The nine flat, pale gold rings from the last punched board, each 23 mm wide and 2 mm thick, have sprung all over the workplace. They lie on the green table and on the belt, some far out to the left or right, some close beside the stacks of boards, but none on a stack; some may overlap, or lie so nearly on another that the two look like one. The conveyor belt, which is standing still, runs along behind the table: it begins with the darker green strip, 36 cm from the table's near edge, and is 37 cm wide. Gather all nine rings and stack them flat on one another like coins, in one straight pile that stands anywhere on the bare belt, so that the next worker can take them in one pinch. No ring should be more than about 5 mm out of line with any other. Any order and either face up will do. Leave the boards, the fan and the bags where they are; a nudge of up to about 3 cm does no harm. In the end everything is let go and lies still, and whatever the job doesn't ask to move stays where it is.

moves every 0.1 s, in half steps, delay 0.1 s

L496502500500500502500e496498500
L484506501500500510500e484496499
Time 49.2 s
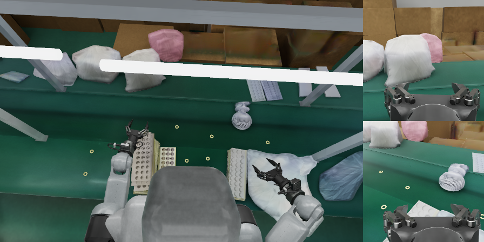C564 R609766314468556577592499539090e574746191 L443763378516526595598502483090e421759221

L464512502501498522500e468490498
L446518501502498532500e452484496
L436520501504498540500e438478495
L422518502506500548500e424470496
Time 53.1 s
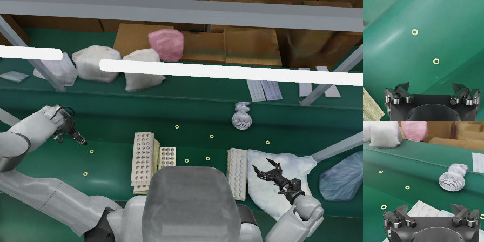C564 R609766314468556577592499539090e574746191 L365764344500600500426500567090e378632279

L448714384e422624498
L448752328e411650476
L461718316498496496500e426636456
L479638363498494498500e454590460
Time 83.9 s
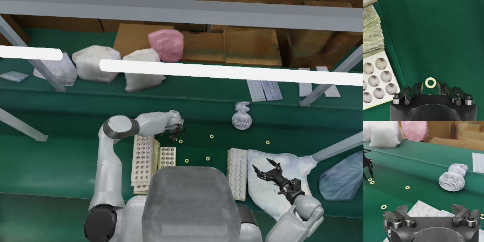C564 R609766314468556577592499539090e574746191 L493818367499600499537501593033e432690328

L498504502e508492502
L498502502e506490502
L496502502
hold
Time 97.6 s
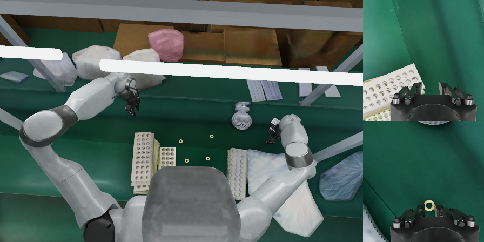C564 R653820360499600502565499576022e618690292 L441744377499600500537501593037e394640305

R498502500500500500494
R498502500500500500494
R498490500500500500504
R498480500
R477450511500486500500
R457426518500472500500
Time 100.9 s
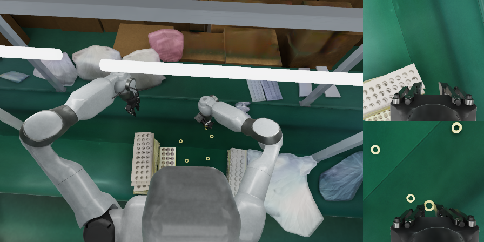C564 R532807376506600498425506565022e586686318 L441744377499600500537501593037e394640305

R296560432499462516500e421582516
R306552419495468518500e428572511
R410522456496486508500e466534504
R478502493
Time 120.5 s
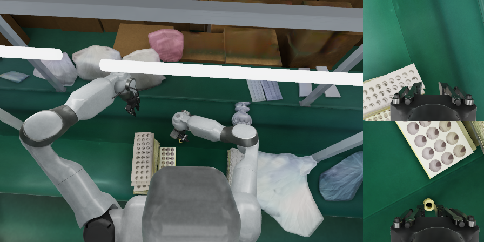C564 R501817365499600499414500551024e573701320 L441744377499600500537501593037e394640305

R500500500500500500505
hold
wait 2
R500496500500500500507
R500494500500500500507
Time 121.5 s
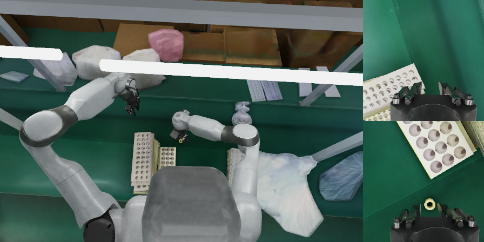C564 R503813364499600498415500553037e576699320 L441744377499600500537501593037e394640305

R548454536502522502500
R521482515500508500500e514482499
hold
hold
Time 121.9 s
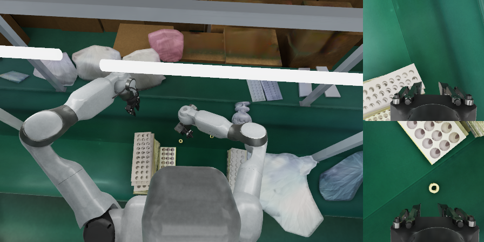C564 R510807369498600498421500561037e581696319 L441744377499600500537501593037e394640305

R498498502
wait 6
R557514513500506500500e530492491
R684544535500524500500e586476464
R800562537500540496500e633464435
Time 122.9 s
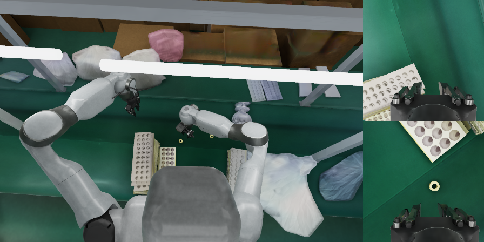C564 R519810371496600499424498565037e585694317 L441744377499600500537501593037e394640305

R729542521500532494500e594476451
R650522501500522496500e562484463
R556506497500508502500e527490483
R540504496
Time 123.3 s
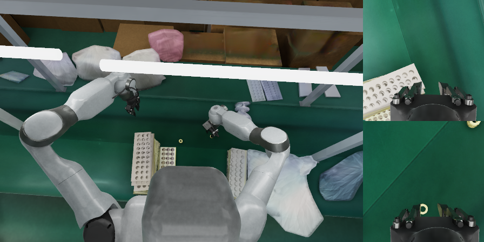C564 R556817374499600499437500577037e599690310 L441744377499600500537501593037e394640305

R504500500
hold
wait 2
R498504498500498500495
R498508498500500500495
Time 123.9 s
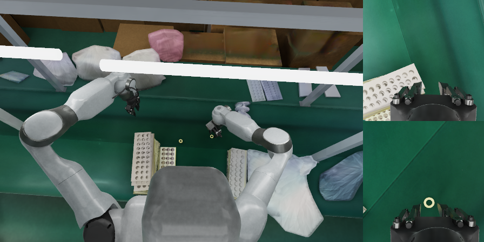C564 R556817374498600499436499577037e600690309 L441744377499600500537501593037e394640305

R498512498
R500514498
R500514498
R500514496
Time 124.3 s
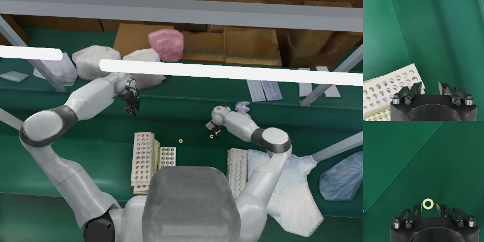C564 R556819374498600499437499577033e600690310 L441744377499600500537501593037e394640305

R500510496
R502506496
R502504498
R502502498
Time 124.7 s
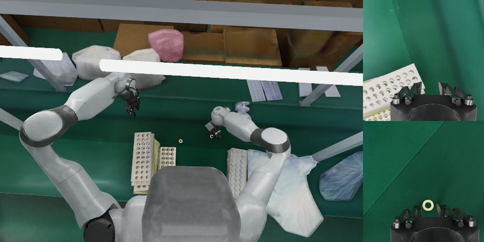C564 R556820374498600499437499577033e599691310 L441744377499600500537501593037e394640305

R502502498
R502502498
R502502498
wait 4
R500500500500500500493
R500500500500500500493
R500502500500500500495
R500504500
R500502500500500500489
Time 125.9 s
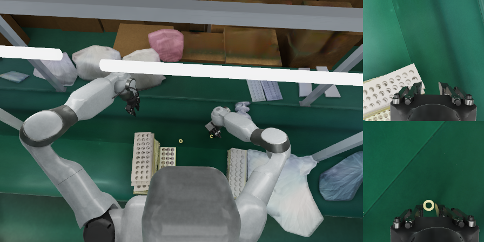C564 R556820374498600499437500577027e599691310 L441744377499600500537501593037e394640305

R500502500500500500489
R500502500500500500492
R500502500500500500494
R500502500500500500494
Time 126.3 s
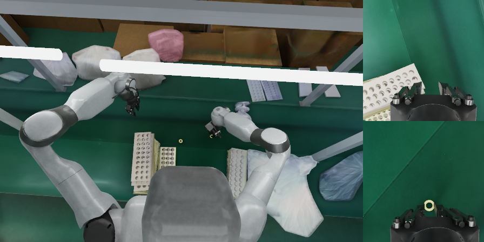C564 R555820374498600499437500577022e599690310 L441744377499600500537501593037e394640305

R500502500500500500494
R500490500500500500504
R500480500
R466456506500484500500
R433436515500470502500
R441452517502478502500
R473478511502492502500
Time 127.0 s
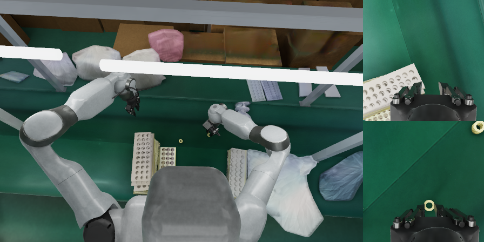C564 R547811375498600499427499569022e598688311 L441744377499600500537501593037e394640305

R496496502
hold
hold
hold
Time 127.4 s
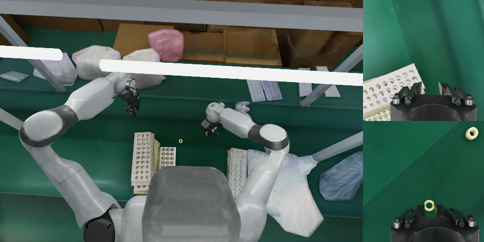C564 R547811375498600499427499568022e594689314 L441744377499600500537501593037e394640305

hold
R446504493500492498500e475514513
R324514471500474498500e414548540
R210516434500460502500e362578553
R281512439498470506500e400556535
R347506443496480506500e429540517
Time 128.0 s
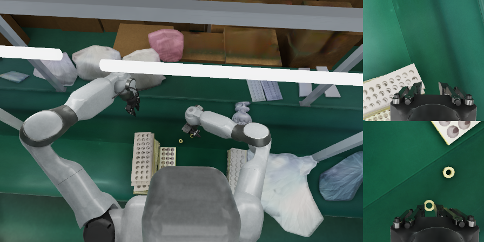C564 R508813367499600499415500553022e581696319 L441744377499600500537501593037e394640305

R441502481500494500500e468520506
R459500486
R496500498
hold
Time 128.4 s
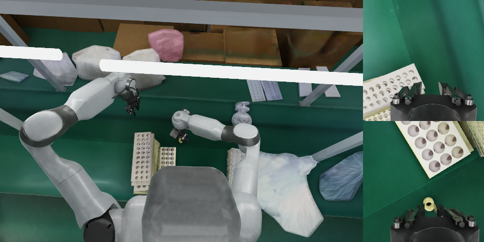C564 R501813365499600499414500551022e574700320 L441744377499600500537501593037e394640305

hold
R500504500
R500508500
R500512500
R500514502
R498514500
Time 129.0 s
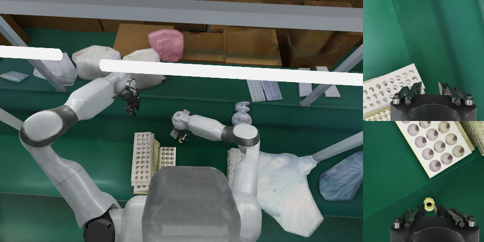C564 R502815365499600499414500551022e574700320 L441744377499600500537501593037e394640305

R500510498
R500506498
hold
hold
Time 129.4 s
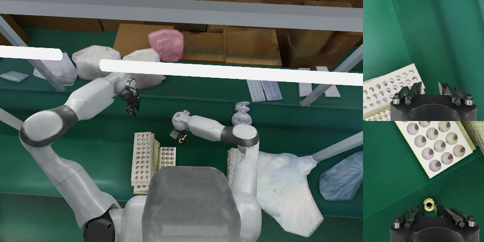C564 R502816365499600499414500551022e574701320 L441744377499600500537501593037e394640305

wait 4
R500500500500498500514
R500500500500500500508
R500500500500500500505
hold
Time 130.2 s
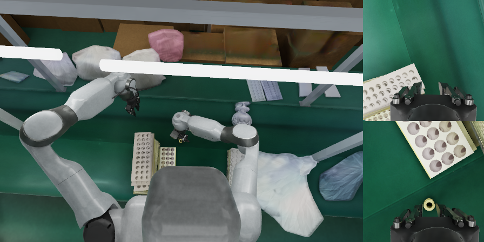C564 R502816365499600499414500551030e574701320 L441744377499600500537501593037e394640305

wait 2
R500496500500500500508
R500494500500500500508
R500484500500500500506
R500474500
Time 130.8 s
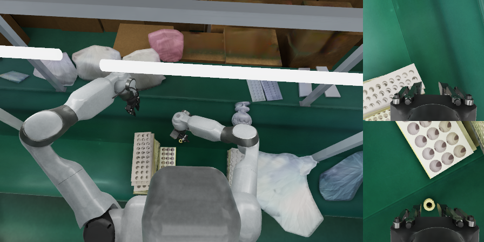C564 R501816364499600498414500550037e575700320 L441744377499600500537501593037e394640305

R508454466500486502500
R517440431500472502500
R526436413500464500500
R528438411500464498500e555436487
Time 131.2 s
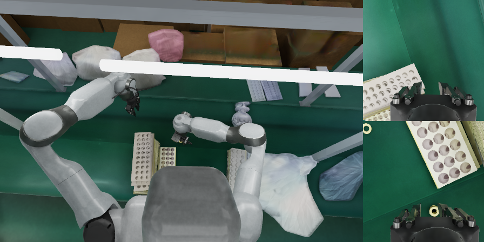C564 R503806353498600498407499536037e581695319 L441744377499600500537501593037e394640305

R519460447500478500500e532454494
R509482486502492500500
R506496502
hold
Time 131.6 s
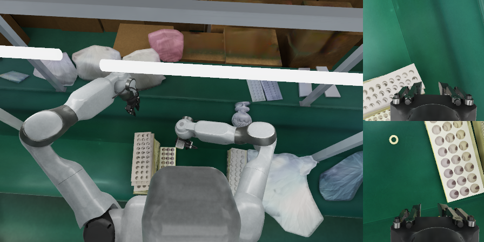C564 R505801346499600498404499527037e586689318 L441744377499600500537501593037e394640305

hold
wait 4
R507512484500498498500e504504498
R525538439502488496500e516514491
R540566378502478494500e529524481
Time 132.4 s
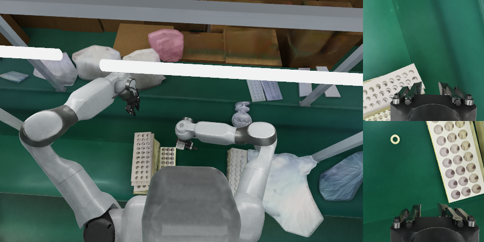C564 R506803343500600501403500523037e588690317 L441744377499600500537501593037e394640305

R547578321496470496500e537532474
R538564302492468500500e537534472
R527540318492474504500e533528474
R512518373494484506500e523520481
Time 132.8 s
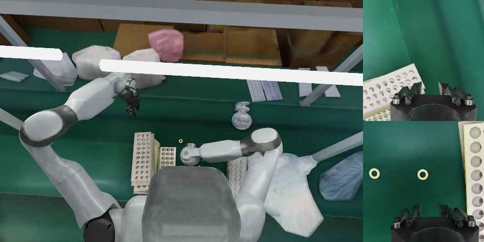C564 R513815309501600500400501504037e594694313 L441744377499600500537501593037e394640305

R505506440496494502500e512510491
R501502484
hold
hold
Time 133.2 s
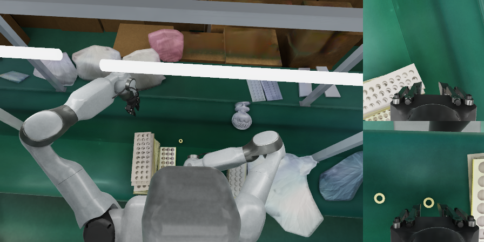C564 R514816302500600498400500501037e596696311 L441744377499600500537501593037e394640305

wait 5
R500504500500500500495
R500508500500500500495
R500512500
R500512498
R502514498
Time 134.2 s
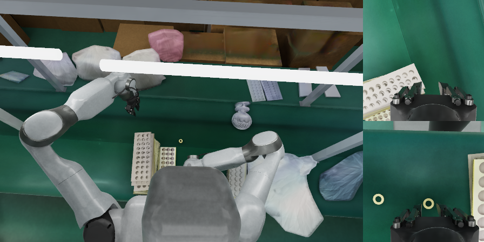C564 R514818302500600498400500501033e595697311 L441744377499600500537501593037e394640305

R502512498
R502506498
hold
hold
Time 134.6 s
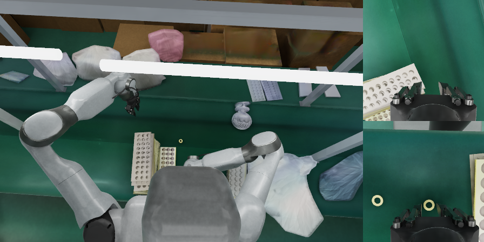C564 R514819302500600498400500501033e595698311 L441744377499600500537501593037e394640305

hold
R500502500500500500493
R500500500500500500493
R500502500500500500495
R500504500
R500502500500500500489
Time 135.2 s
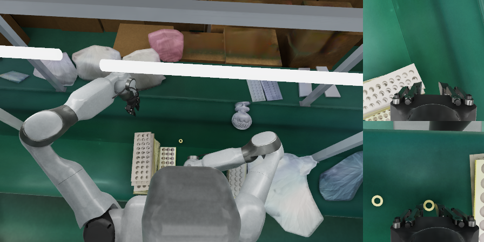C564 R514819302500600498400500501027e595698311 L441744377499600500537501593037e394640305

R500502500500500500489
R502502500500500500492
R502502500500500500494
R502502500500500500494
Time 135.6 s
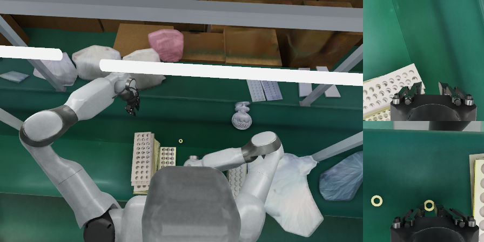C564 R514819302499600498400499501022e595697311 L441744377499600500537501593037e394640305

R502502500500500500494
R502490500500500500504
R502480500
R494458536500514500500
R482442577500530500500
R475434607504536502500
R475434607504536502500
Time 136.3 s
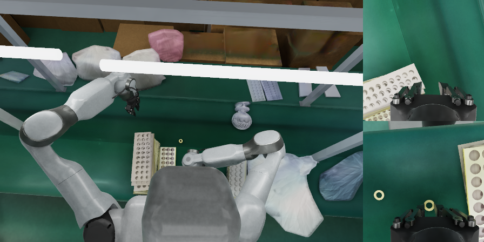C564 R512810312500600497401500517022e596694311 L441744377499600500537501593037e394640305

R485458567502522502500
R491482530502506502500
R498496502
hold
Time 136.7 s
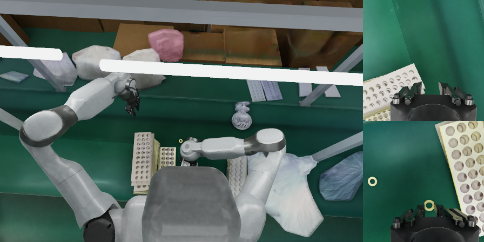C564 R511805320499600498404499526022e596692312 L441744377499600500537501593037e394640305

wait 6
R499502512502502498500e494502502
R494510540502506498500e482506509
R484520581502512498500e467512518
R475528611502516498500e453518522
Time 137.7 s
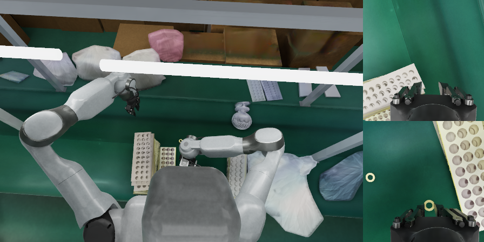C564 R510806328500600498405501530022e592693314 L441744377499600500537501593037e394640305

R468528630502520500500e441524527
R466526632502522500500e437526525
R468522624500522502500e437526523
R469518604498520502500e441522519
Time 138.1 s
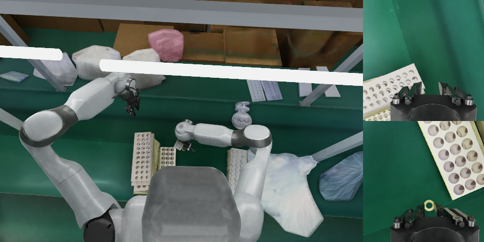C564 R505811354500600499410500543022e582696318 L441744377499600500537501593037e394640305

R476514579500518502500e451518512
R482508545500510502500e470512507
R491506516e486506503
R496504502
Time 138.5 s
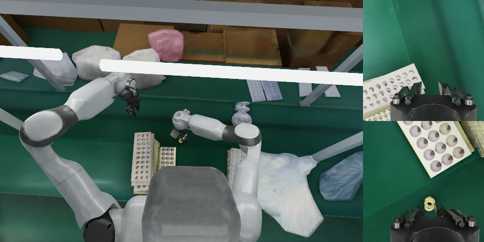C564 R502812365499600499414500551022e575699320 L441744377499600500537501593037e394640305

R498504498
R498504498
R498504498
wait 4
R502504500
R500510498
R500512498
R502512498
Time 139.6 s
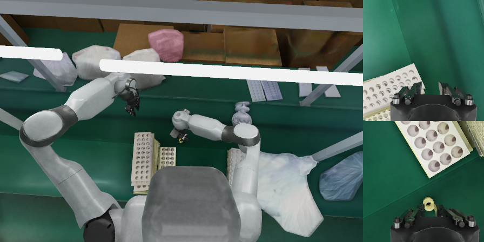C564 R501814365498600499414499551022e574700320 L441744377499600500537501593037e394640305

R502512500
R502510500
R502506500
hold
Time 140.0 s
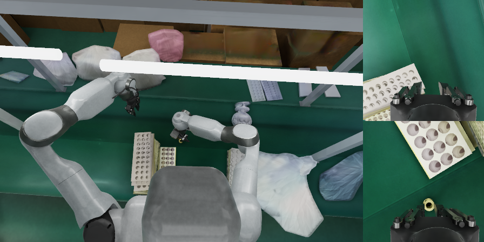C564 R501816365498600499414499551022e574701320 L441744377499600500537501593037e394640305

hold
hold
R500500500500500500514
R500500500500500500508
R500500500500500500505
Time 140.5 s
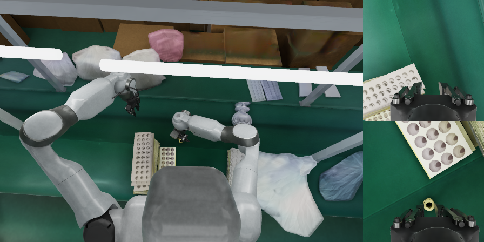C564 R501816365498600499414499551030e574701320 L441744377499600500537501593037e394640305

hold
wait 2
R500498500500500500508
R500494500500500500508
R500484500500500500506
